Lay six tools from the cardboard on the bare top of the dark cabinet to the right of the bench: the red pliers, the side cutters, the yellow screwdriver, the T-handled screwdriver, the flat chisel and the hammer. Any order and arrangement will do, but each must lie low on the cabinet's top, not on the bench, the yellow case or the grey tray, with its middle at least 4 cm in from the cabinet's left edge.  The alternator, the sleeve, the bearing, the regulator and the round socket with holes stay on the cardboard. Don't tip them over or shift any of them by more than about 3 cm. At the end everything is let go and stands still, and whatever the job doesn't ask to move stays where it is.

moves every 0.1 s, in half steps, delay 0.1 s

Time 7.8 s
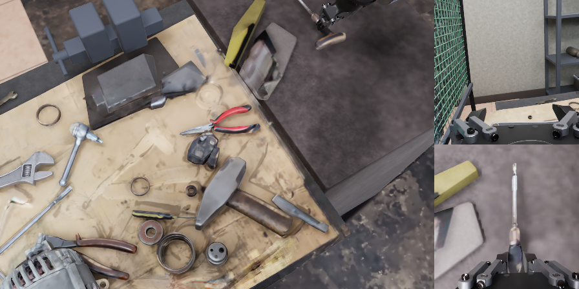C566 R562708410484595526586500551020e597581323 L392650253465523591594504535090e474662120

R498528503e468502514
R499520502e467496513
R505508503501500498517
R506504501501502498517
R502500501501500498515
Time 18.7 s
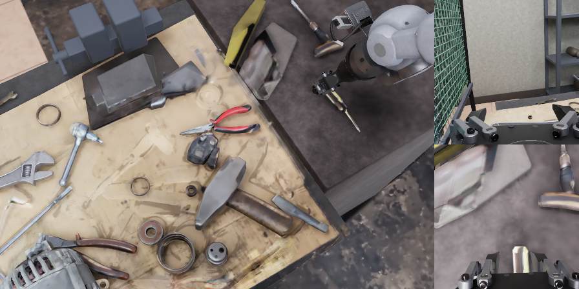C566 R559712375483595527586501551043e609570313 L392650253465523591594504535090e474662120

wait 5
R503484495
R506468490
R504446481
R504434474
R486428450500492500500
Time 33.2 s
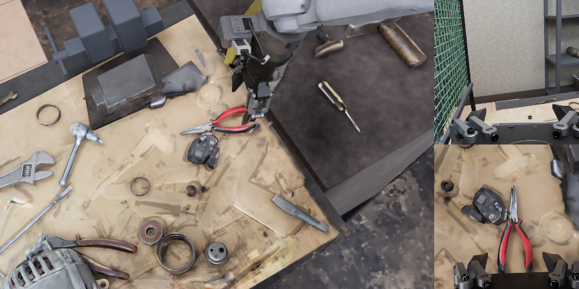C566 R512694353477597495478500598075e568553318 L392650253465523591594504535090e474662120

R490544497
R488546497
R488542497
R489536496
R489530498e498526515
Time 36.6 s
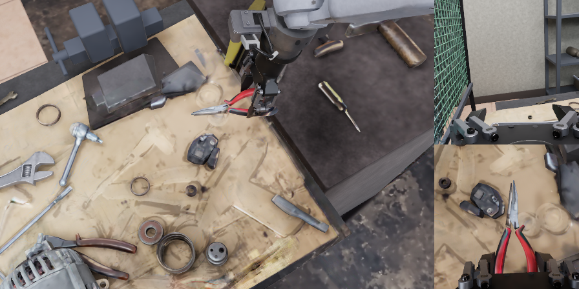C566 R520691355476597498490500600056e580552314 L392650253465523591594504535090e474662120

R622496522499560502490e622508464
R620498521501562503490
R625498522500562500490
R625498522500560500490
R624504523500560500490
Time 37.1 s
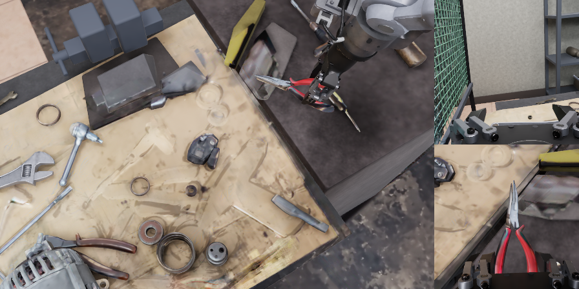C566 R552690361478597511545500589056e602552305 L392650253465523591594504535090e474662120

R622508522500560500490
R611520520500554500490e514496485
R601530521501550498490e501500498
R583546517500542496490
R563558512499534497490
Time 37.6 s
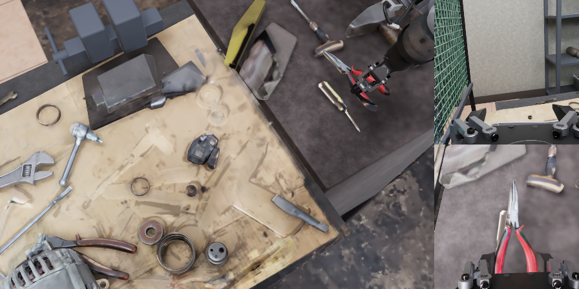C566 R578696367486597520581500558056e610554301 L392650253465523591594504535090e474662120

R536560506500520500490
R523558505500508500490
R509550501e500532523
R505540503e497526521
R502528504
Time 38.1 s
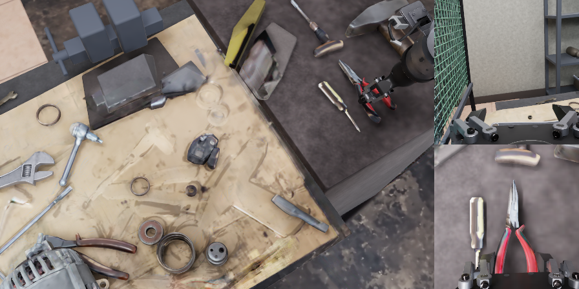C566 R583710367487597520586501551056e613563305 L392650253465523591594504535090e474662120

R502520504
R502508504501500498517
R502502504501500498517
R501500503500500500515
R502502501500500500505
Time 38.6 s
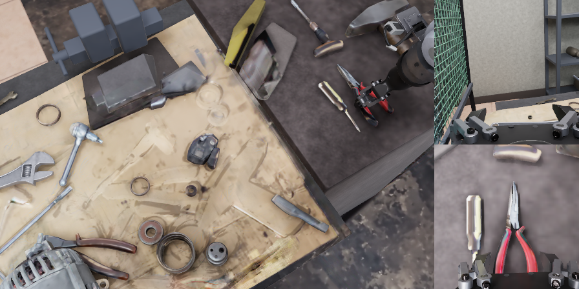C566 R583712367487597520586501551071e614565306 L392650253465523591594504535090e474662120

hold
hold
hold
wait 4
R504482498
R505462491
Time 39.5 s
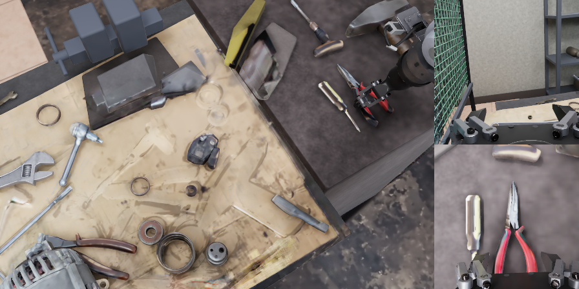C566 R583712367488597520586500551071e613562305 L392650253465523591594504535090e474662120

R499436483
R492422474502498501500
R457424455505488503500
R424434436506480506500
R394460420506476506460
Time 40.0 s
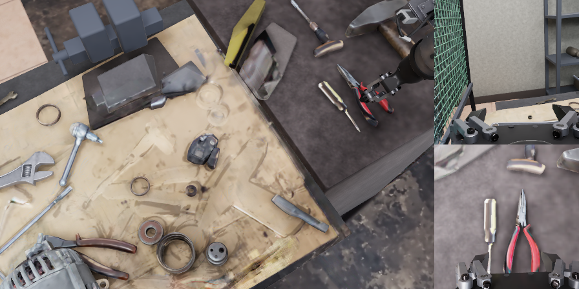C566 R576694359484596523582500557071e609550298 L392650253465523591594504535090e474662120

R383480420506474506460
R371494415505472508471
R373496421505474508490
R374500419504472509500
R374502419504472509500
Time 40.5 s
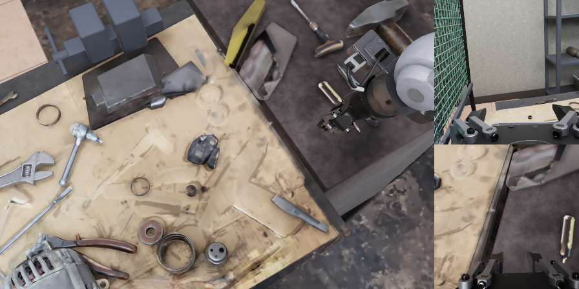C566 R546691341474593524567499574033e607547297 L392650253465523591594504535090e474662120

R374500419505474508500
R372500418504472509500e498546546
R373500416501472510500e489552554
R375500420502472508500
R375500420504472509500
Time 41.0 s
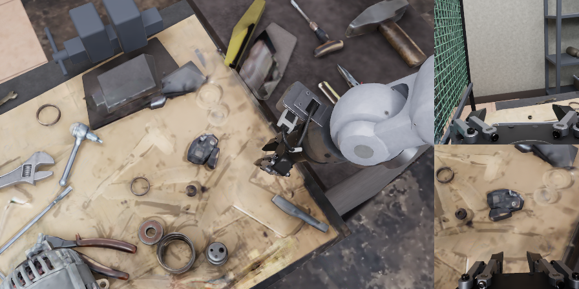C566 R514691323462590522548499588033e601556308 L392650253465523591594504535090e474662120

R376502418503472511500
R377502417501472510500e406532560
R378502419500472507500e396530552
R378500424501474510500
R380500428501474510500
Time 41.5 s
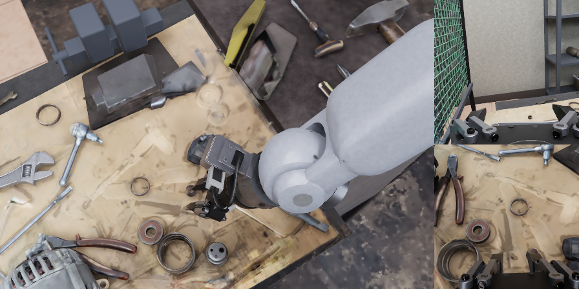C566 R483691304449585514525500597033e578563321 L392650253465523591594504535090e474662120

R395506434500476507500
R404506447502480508500
R422512460501486505500e429534513
R434516467501490503500e442536512
R453520481499494502500
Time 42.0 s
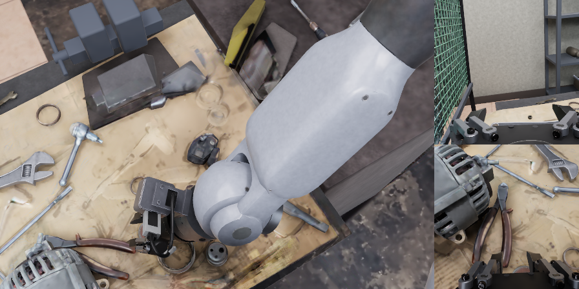C566 R460693291443582506510500600033e556569326 L392650253465523591594504535090e474662120

R468522490
R485514498
R495506497
hold
hold
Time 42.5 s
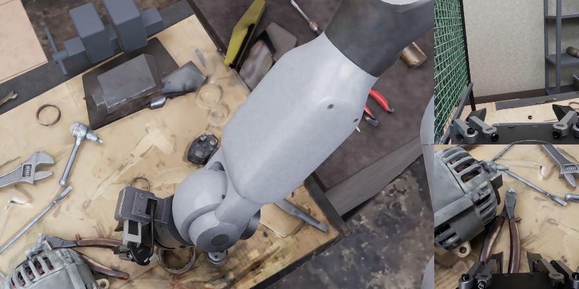C566 R456696290443582505509500600033e549573327 L392650253465523591594504535090e474662120

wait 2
R489512503
R477526507500498500500
R473534507
R473538507
R476536502
R477530503
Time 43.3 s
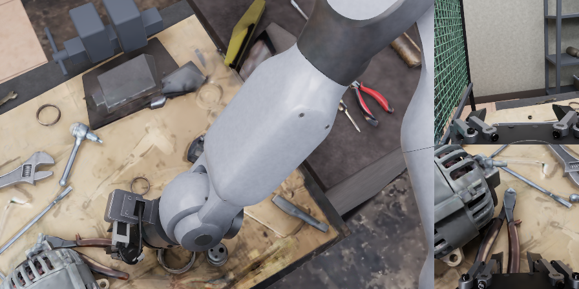C566 R450704291443582505508500600033e543578327 L392650253465523591594504535090e474662120

R481524500
R483520501
R488516500
R491512499e500522504
R494506499500498500467e504516505
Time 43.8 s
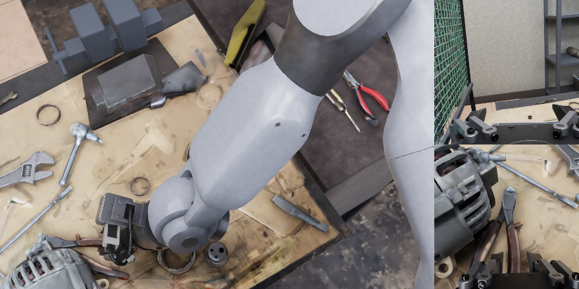C566 R446709292443582504507500600033e539583327 L392650253465523591594504535090e474662120

R498502499500500500467
R500500500500500500479
R500500500500500500482
R500500500500500500482
R500500500500500500482
R502492504
R504484509
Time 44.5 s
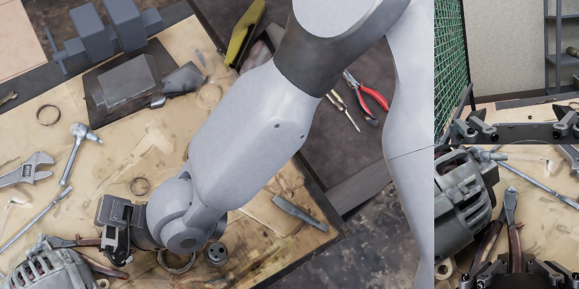C566 R446709292443582504507500600019e540583328 L392650253465523591594504535090e474662120

R504472516
R505466522
R509460528
R513456533
R517456541
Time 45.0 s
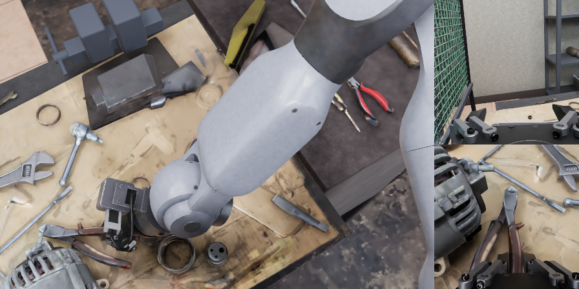C566 R449702297443582504507500600019e547578328 L392650253465523591594504535090e474662120

R523460544
R521470538e553484501
R515476530e544490501
R506484513
R499490506
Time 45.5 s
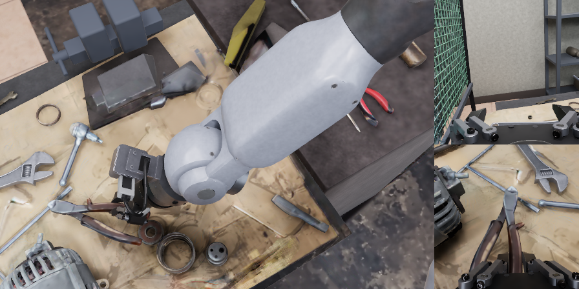C566 R454695305443582505508500600019e557574328 L392650253465523591594504535090e474662120

R498496499
R497496501
R497496501
R499496502
R499496502
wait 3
R510486503
R518474509
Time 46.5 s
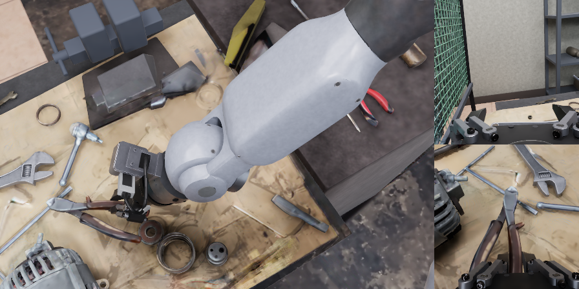C566 R454694305443582504507500600019e561573328 L392650253465523591594504535090e474662120

R542474523
R566482533500504500490
R596492546498514499490
R608494549500518500490
R620500553500518500490e650526469
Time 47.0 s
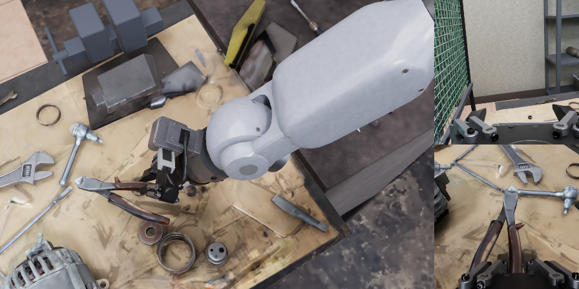C566 R473690315443582509515500599019e583572323 L392650253465523591594504535090e474662120

R624502554498518499490e661540454
R625502557497522501490
R620498556499520502490
R622500557499520502490
R621500559499522502490
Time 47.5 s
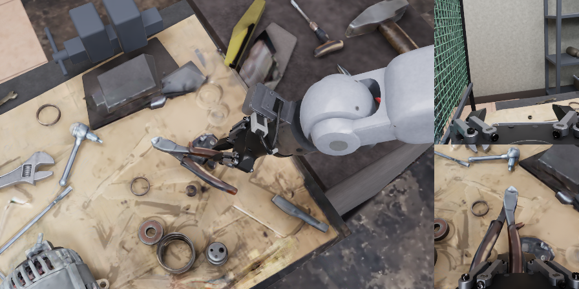C566 R506690331446582518530499595019e617577308 L392650253465523591594504535090e474662120

R613498557498522503490
R642496574502524497490e485346444
R663504582500528496490e480368444
R652506573500524496490
R636504565499522497490
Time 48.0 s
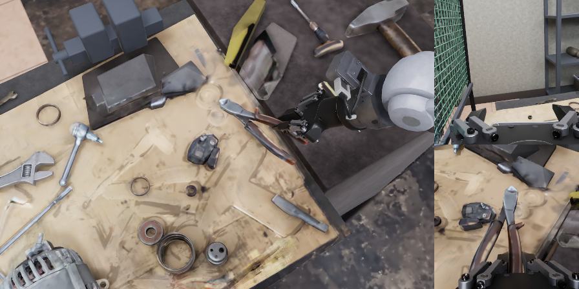C566 R535690345448582526546501589019e625563293 L392650253465523591594504535090e474662120

R635502567501522498490
R634500569501522498490
R636502565499522497490
R634500569501522498490
R635500570501522498490
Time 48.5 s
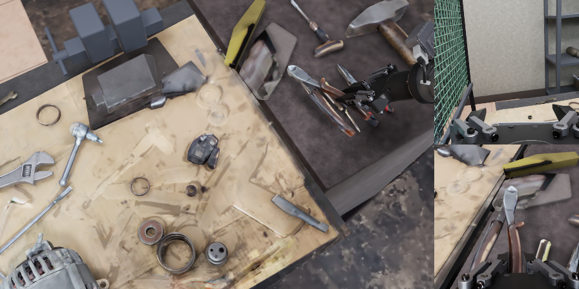C566 R567690360454582534561501579019e623556289 L392650253465523591594504535090e474662120

R632500568502520497490
R630502567504520498490e498508511
R618514560503520499490
R613528552499518497490
R586546540498514499490
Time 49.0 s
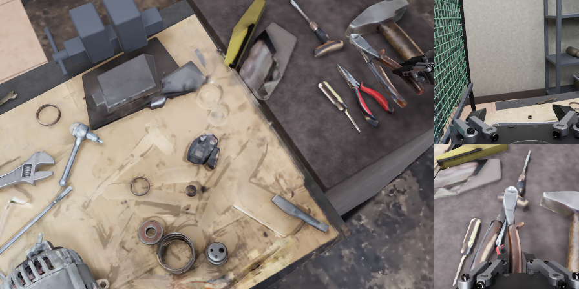C566 R596693374460582541573501568019e625560291 L392650253465523591594504535090e474662120

R568556534501510498490
R539562517
R523562509
R510552506
R507542504
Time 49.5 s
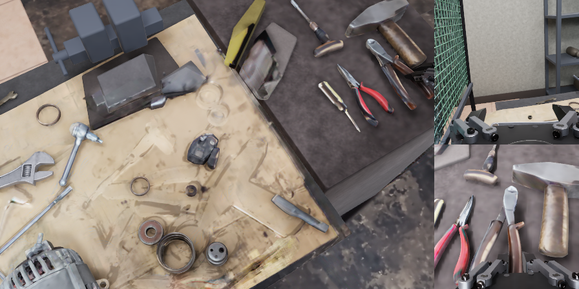C566 R604708378462582543576501565019e629573295 L392650253465523591594504535090e474662120

R506526506
R505518503
R504506505501500498517
R505500503501500498517
R507498504501502498514
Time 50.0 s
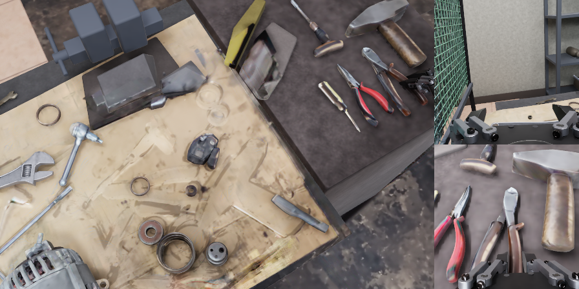C566 R604712379462582543576501565030e630577296 L392650253465523591594504535090e474662120

R507502500500502500505
R505502499
R505502499
R504502498
hold
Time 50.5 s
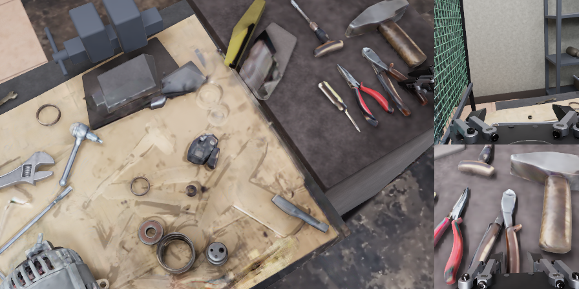C566 R605712379462582544576500565034e630577296 L392650253465523591594504535090e474662120

hold
hold
hold
R507484492
R514470485
R524448472
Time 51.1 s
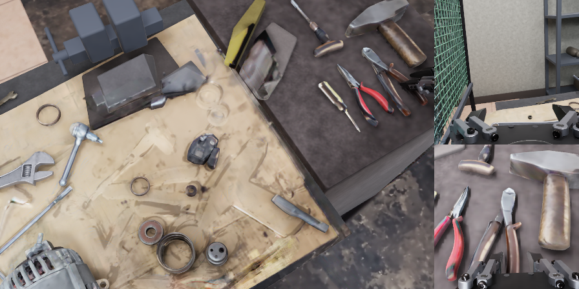C566 R606710378463582544576500565034e629574295 L392650253465523591594504535090e474662120

R526434464
R510426441494496494500
R486426419491494492500
R438450405487490490507
R408476398482488487507
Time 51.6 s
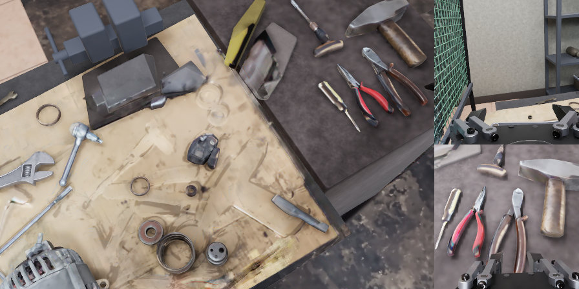C566 R607692362467586539574498567036e619553290 L392650253465523591594504535090e474662120

R384492398482486487505e440436492
R383498404485488486500e441446497
R382504401482488487500
R382502401482486487500
R385500405483486485500
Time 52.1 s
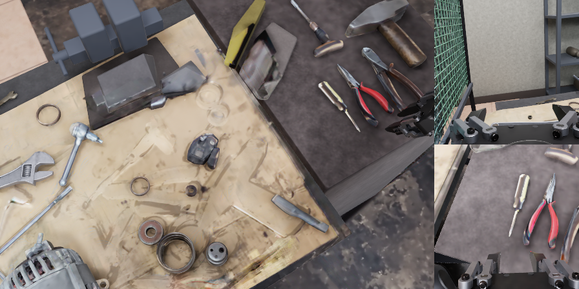C566 R580691339476595522567499574041e606540288 L392650253465523591594504535090e474662120

R383500404483488485500
R385500407485486486500
R390500408488486486500
R401500417489486487500
R410502425488486488500
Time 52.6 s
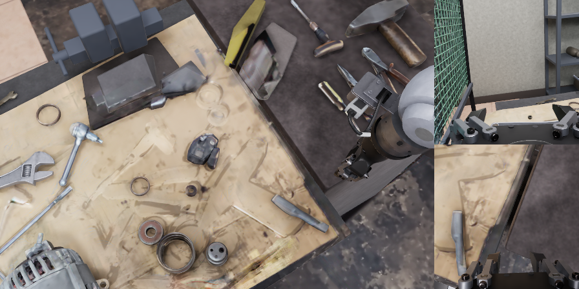C566 R553692317489599509561500580041e596537292 L392650253465523591594504535090e474662120

R427504442492490490500
R438504451494492494500
R455506461495494497500
R468510471
R485508486
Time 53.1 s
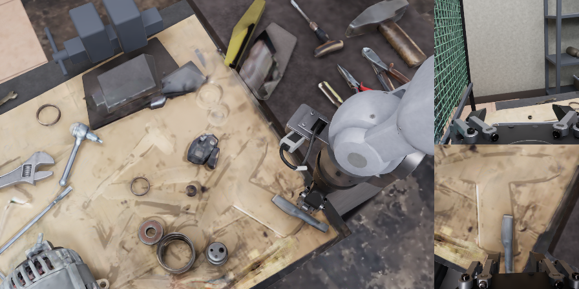C566 R539693306494600503557501582041e587539300 L392650253465523591594504535090e474662120

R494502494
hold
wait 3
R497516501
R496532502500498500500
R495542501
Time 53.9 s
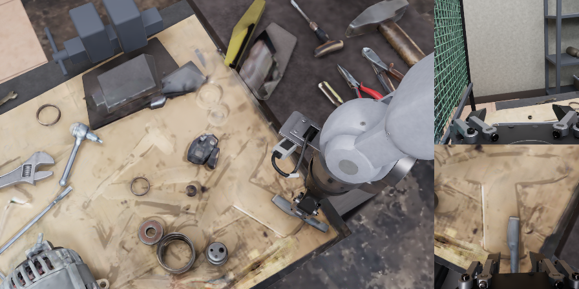C566 R538697305494600503556501583041e584542305 L392650253465523591594504535090e474662120

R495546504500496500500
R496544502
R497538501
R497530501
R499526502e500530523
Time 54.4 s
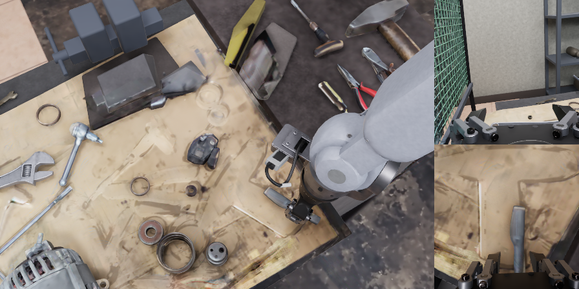C566 R537707306494600503555501584041e580550314 L392650253465523591594504535090e474662120

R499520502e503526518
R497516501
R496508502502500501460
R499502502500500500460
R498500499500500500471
